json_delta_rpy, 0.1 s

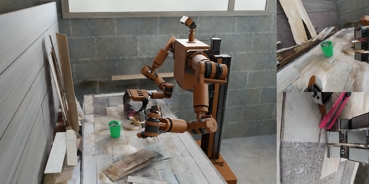R 409 -8 9, 3 0 -100, -74 67 -3, 17, tips -132 -58 127, -140 -97 117, -91 -103 117, -70 -128 104. L 410 438 110, 94 1 -35, 11 -95 29, 121, tips -132 37 143, -216 178 107, -192 209 104, -161 232 94. Camera 564 1836 851, -10 -93 -34, -99 11 0

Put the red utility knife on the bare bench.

{"right": {"position": {"x": 2.3, "y": -3.9, "z": 6.7}, "rotation": {"roll": -0.4, "pitch": 0.1, "yaw": -0.1}, "grip": 0.14}}
